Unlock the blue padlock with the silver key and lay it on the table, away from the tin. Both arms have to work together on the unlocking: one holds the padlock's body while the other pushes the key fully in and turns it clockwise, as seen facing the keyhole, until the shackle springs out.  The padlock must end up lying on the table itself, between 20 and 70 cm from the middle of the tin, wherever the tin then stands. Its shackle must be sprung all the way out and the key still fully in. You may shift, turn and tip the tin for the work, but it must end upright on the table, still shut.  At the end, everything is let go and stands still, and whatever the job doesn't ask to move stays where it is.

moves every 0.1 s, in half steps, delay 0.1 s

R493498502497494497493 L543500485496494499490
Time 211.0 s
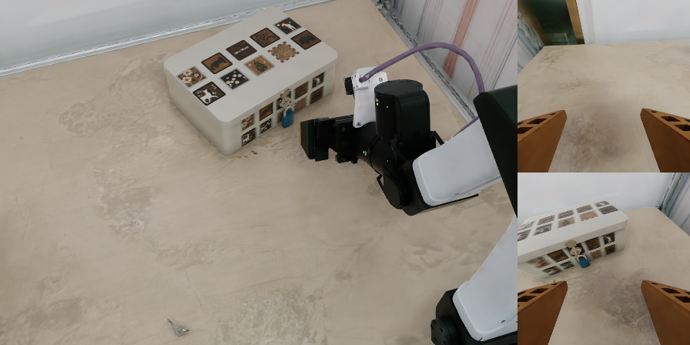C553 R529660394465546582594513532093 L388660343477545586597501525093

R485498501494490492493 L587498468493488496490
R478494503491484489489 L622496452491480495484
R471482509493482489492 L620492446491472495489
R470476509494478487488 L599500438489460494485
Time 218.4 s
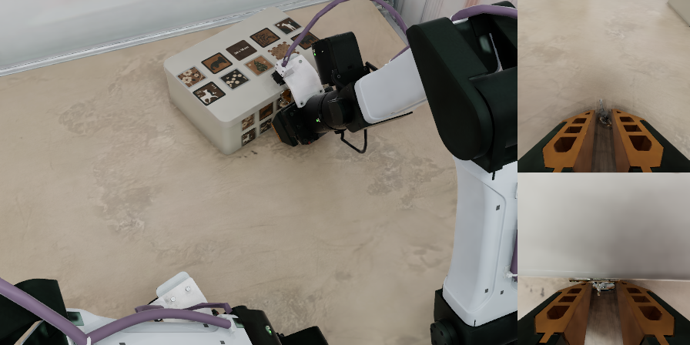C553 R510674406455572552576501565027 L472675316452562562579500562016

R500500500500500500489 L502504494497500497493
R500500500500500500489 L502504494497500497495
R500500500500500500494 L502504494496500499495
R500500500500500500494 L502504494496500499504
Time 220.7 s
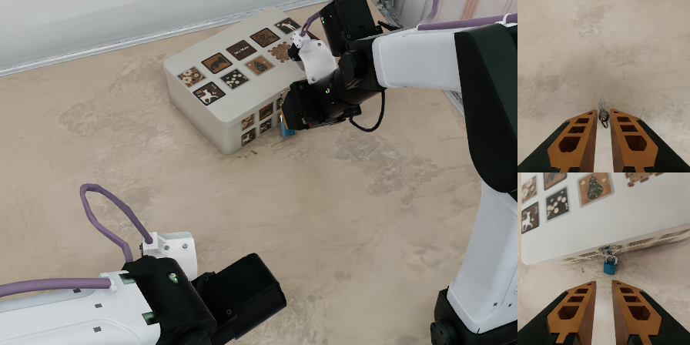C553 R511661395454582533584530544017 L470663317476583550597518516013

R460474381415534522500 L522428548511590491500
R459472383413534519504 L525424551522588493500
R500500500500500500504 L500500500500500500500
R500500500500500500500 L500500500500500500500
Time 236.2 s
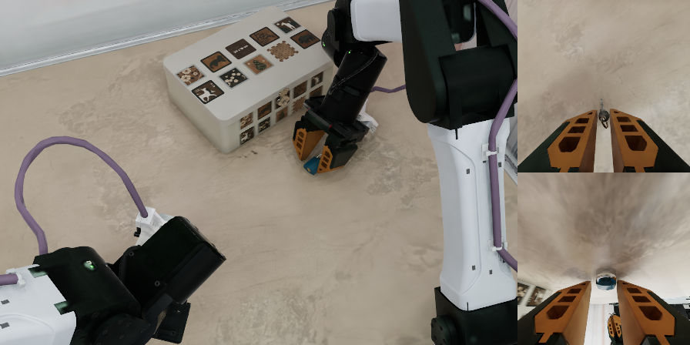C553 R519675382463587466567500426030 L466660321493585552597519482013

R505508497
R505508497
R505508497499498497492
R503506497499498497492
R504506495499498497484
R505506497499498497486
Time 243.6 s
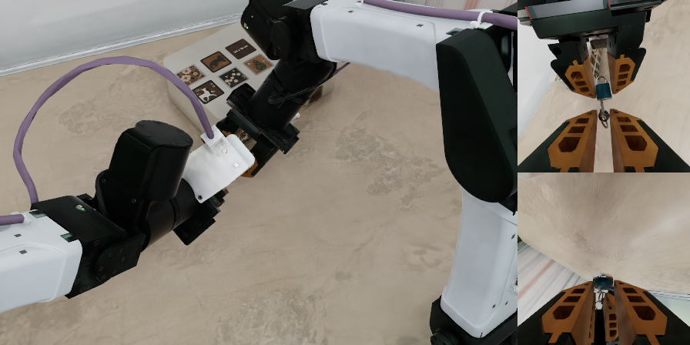C553 R488648362443579479575540447022 L483646355533559574564544437013

L499506497
L499506497
L499506497
L499506497
L499506497
L499506497
L499506497
L499504497
L499504497
L499504497
L499504497
L499504497
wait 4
L503502499497502501500
L505506497496504505500
L505504497497504503500
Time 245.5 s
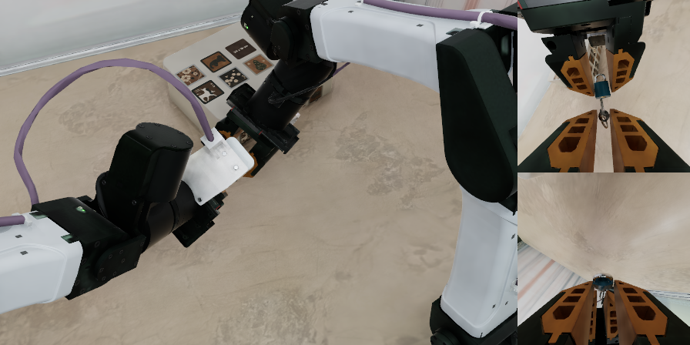C553 R488648362443579479575540447022 L483647354533560573564543436013

L507502498
L508494501
L508492503
L508492503
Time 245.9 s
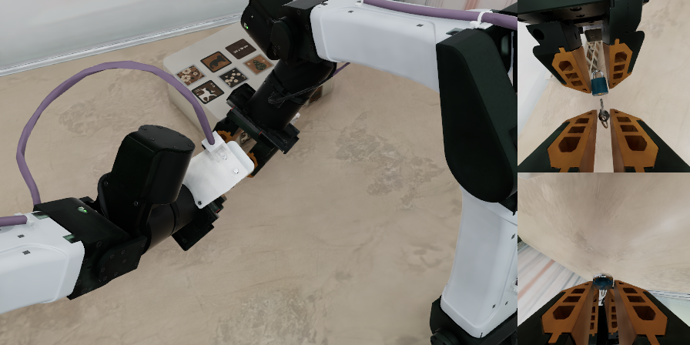C553 R488648362443579479575540447022 L483648354532561572563543435013

L508492503
L508492503
L508490503
L508490503
L507488504
L504488506
L505490504
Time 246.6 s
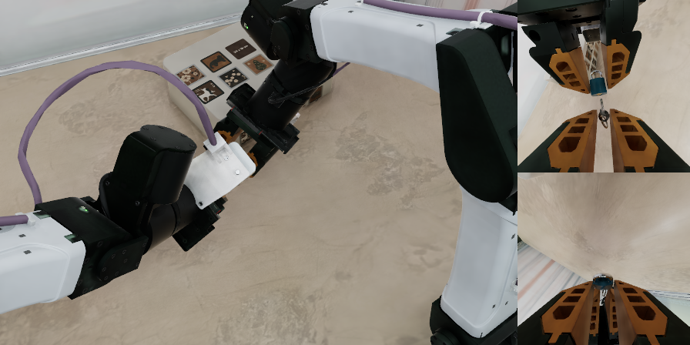C553 R488648362443579479575540447022 L483648354532561572562544435013

L504496501
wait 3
L503498503
L504496508
L504496506
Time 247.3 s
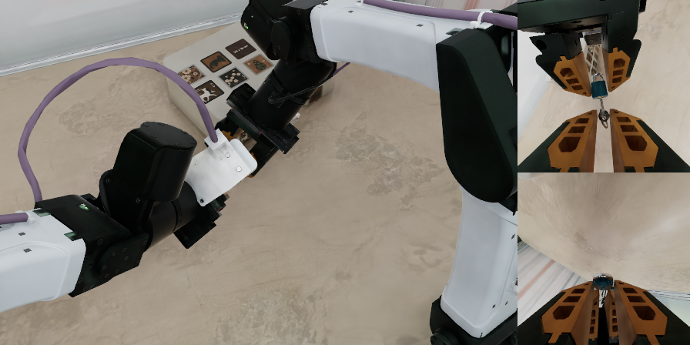C553 R488648362443579479575540447022 L484647354533561572562543435013

hold
hold
hold
L501498504
L502500507
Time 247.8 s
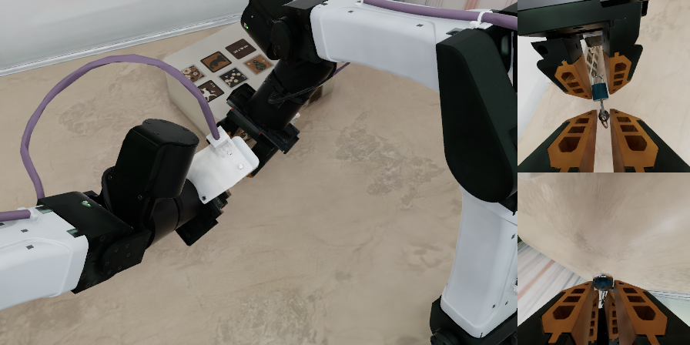C553 R488648362443579479575540447022 L484647355533561572562543435013

L505500510
L505498510
L504498508
L501498504
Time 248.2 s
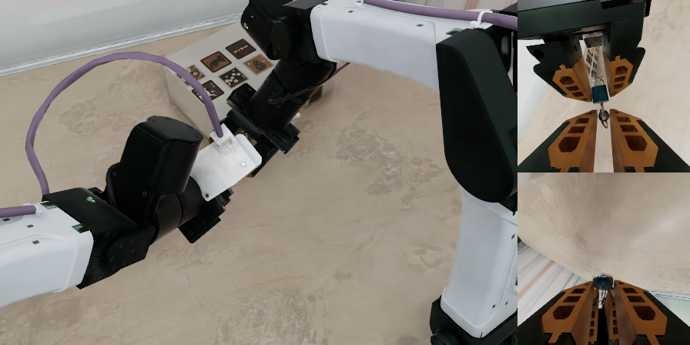C553 R488648362443579479575540447022 L485647356533561572562543435013

L501498504
L499498504
L501498504
L499496502
L499498502
L499498502
L499498502
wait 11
L504498508
L507498511
L507498511
L510498514
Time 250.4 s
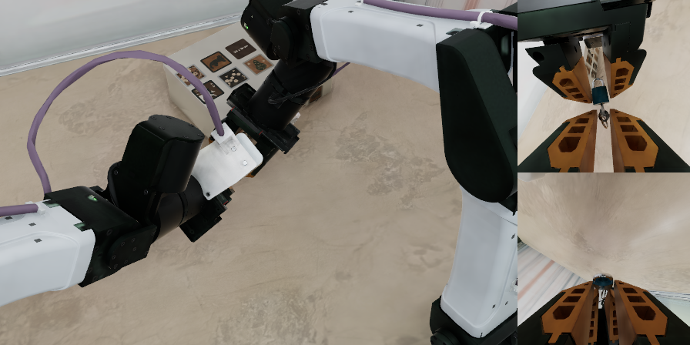C553 R488648362443579479575540447022 L486647357533561572562543435013

L512498515
L511498512
L506498508
L504498506
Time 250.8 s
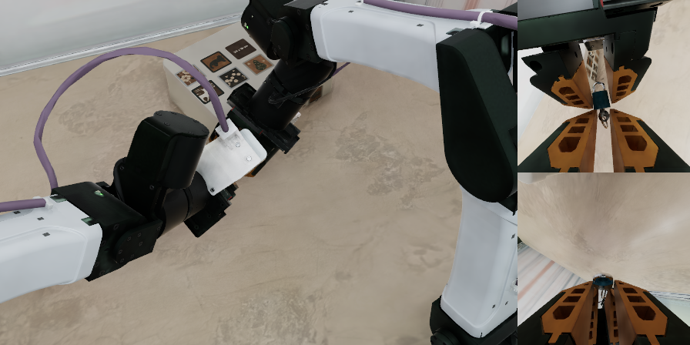C553 R488649362443580480575540447022 L487647358533561572562544435013

L504498506
L505498504
L504498506
L505496504
R497498497 L503496503
R497498497 L503496503
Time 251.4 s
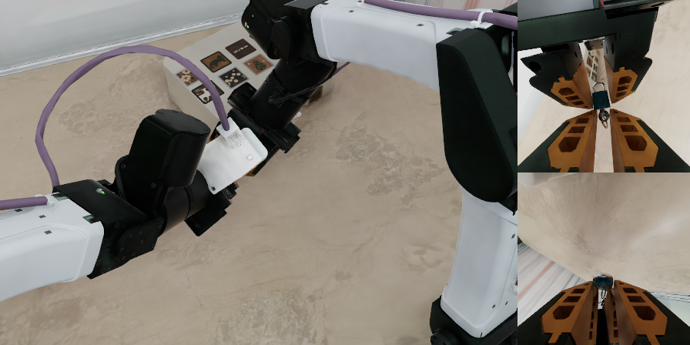C553 R488649362443580480575540447022 L487647358533561572562543435013

R497498497 L501496503
R497498497 L503496503510500514500
R497498497 L504496501520500528500
R497498497 L504498501529500539500
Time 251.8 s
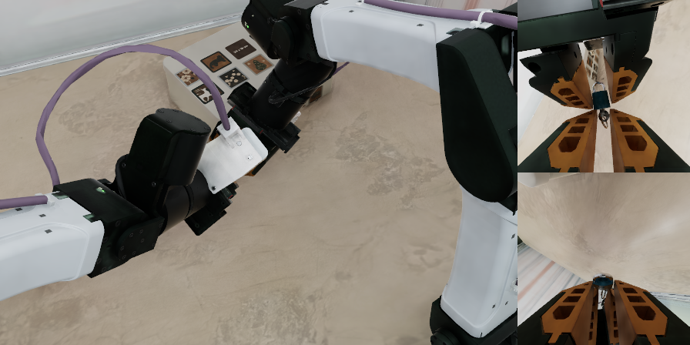C553 R488649363443580480575540447022 L487647359532561573561545435013

R497498495 L504498499535500546500
R499498496 L504498501536500548500
R499498496 L502498501539500547500
R499498496 L502498501541500548500
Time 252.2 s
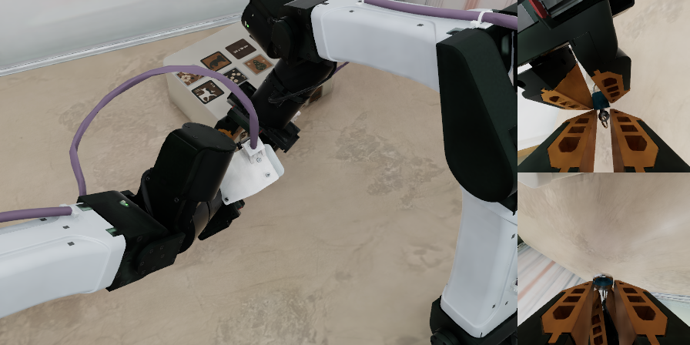C553 R488649363443580481574540447022 L487648359518557580548566442013

R498498493 L503496499542500546500
R498498493 L503496499542502546500
R499500491 L501496498542502546500
R499500491 L503496497541502548500
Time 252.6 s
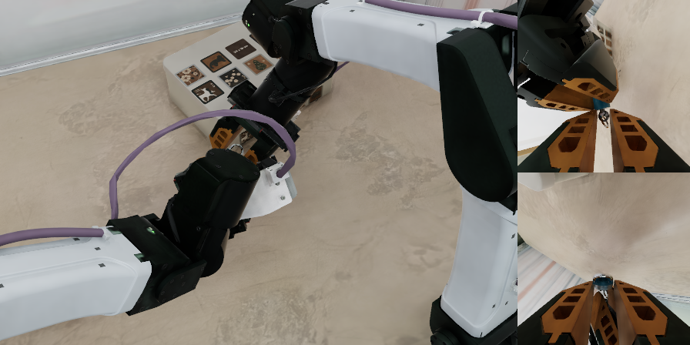C553 R488648363442580481574541447022 L487648359506545589529584455013

R499500489 L504496495541502548500
R500500487 L504496493529502533500
R501500485494498498490 L503494492519504519500
R499500485494498498490 L503494491500504494500
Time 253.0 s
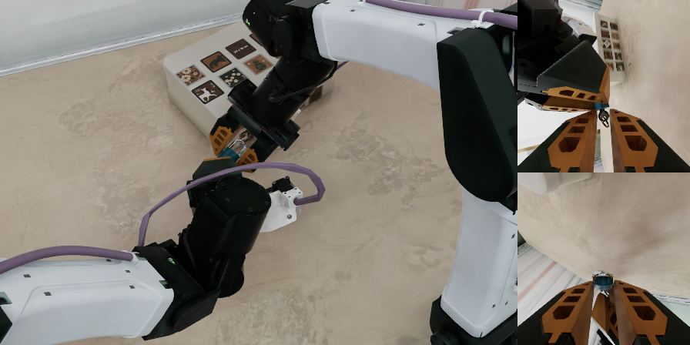C553 R488648364442580482574542447022 L487648360497531595510595469013

R499500485494498498490 L503494491487504475500
R501500484494498498490 L503496491478504459500
R501500484494498498490 L506494489468506451500
R501500485 L508494488463508447500
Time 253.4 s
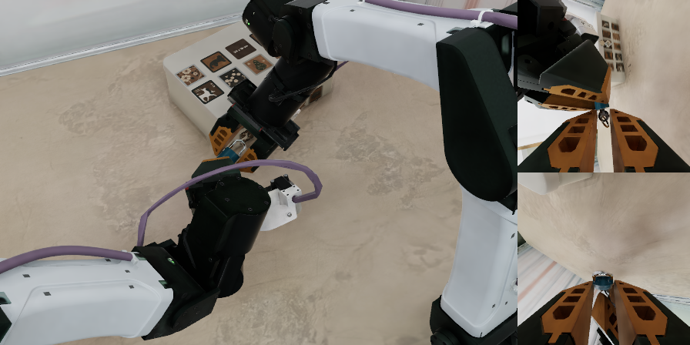C553 R488649364442580482574542447022 L487648360499534594517593467013

R501500485 L508494488460508444500
R499500485494498498490 L508494488459508442500
R499498483494496500490 L507494485459506442500
R499498483494496500490 L507494485459506442500
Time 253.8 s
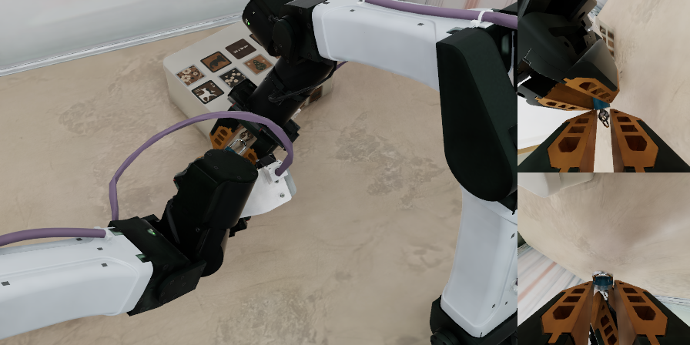C553 R488649364443580483574542447022 L487648360509547588537580453013

R499496483494496500490 L508492484460504442500
R498494482494498500490 L508492484460504442500
R498494480493496502490 L508490484460504442500
R498492480493496502490 L506490483469504456500
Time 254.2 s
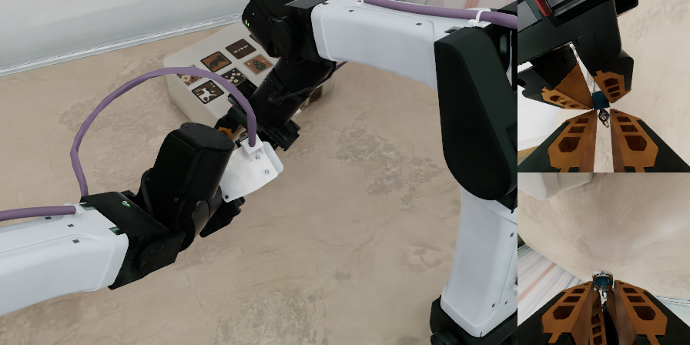C553 R488649365443581483574541447023 L487648361523557579554560441013

R496492480493496502490 L506490481479502470500
R496492480493496502490 L506490483487502481500
R496492480493496502490 L506490483491502489500
R496492480493496502490 L506490483492502491500
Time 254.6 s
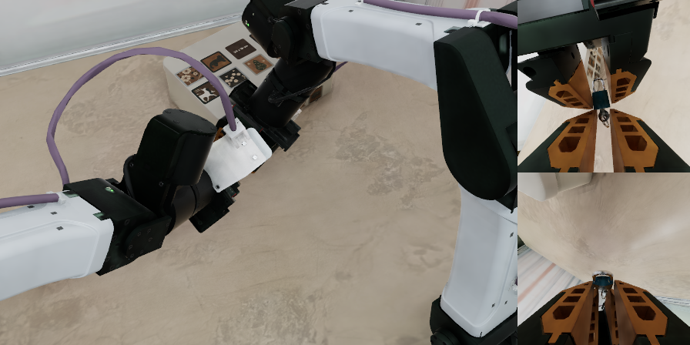C553 R488650365444581483574541447023 L487648361530560574561548436013

R496490482492496504490 L506490483494502492500
R496490482494496504490 L503488484494502492500
R496490482494496504490 L503488486494502492500
R496490482494496504490 L499486485496502492500
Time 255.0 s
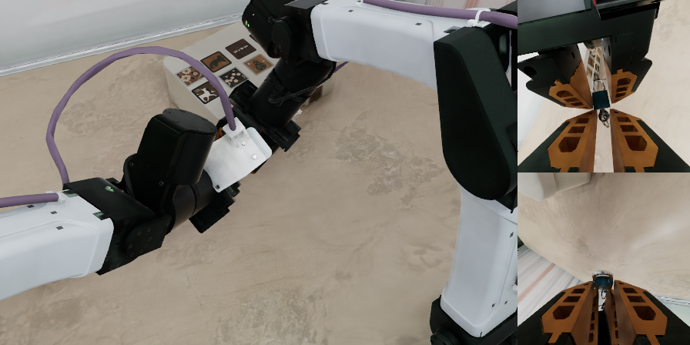C553 R488650364444581483575540447023 L487648360530561573561547436013

R496490482494496504490 L500484481496504492500
R496490482494496504490 L500484481496504492500
R496490482494496504490 L500484481496504492500
R496490482494496504490 L500484481496504492522
R496490482494496504490 L500486481496502492522
R497492484 L498484482496502494514
R499494483494498500490 L494482487
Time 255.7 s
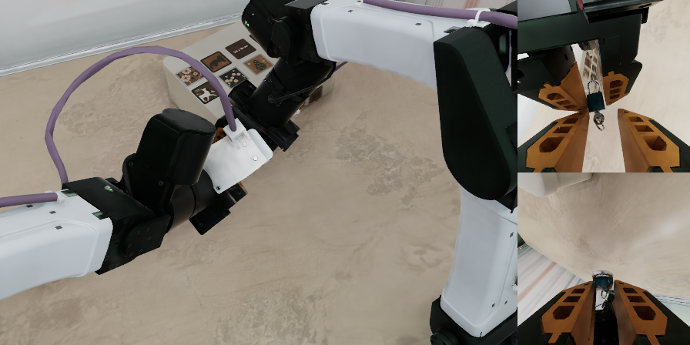C553 R488649364443580482574541447023 L488649360533562572560545434034

R499494483494498500490 L494482487
R499494483 L494482487
R501494484 L494482487
R501494484 L494482487
R501494484 L494482487
R501494484 L494482487
R501494484 L494482487
R501494484 L494482487
R501494484 L494482487
R501494484 L494482487
R503494486 L486478478
R504494489 L481474470
R506498487492498497490 L473470461
R512506489494498494490 L470470456
R520528484490498480490 L463472454499496496500
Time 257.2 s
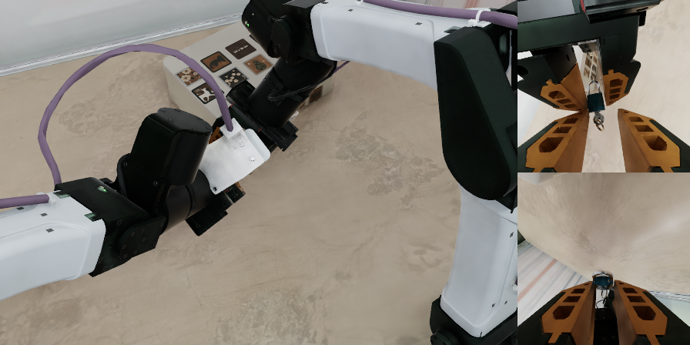C553 R487648362440577478573541446023 L487647358533562571560544434034

R532550479487500468490 L457474452499492496500
R541574472481502456490 L449478451500488494500
R550592470478504446490 L443482451500486494500
R556606477477504442490 L436484453499480491500
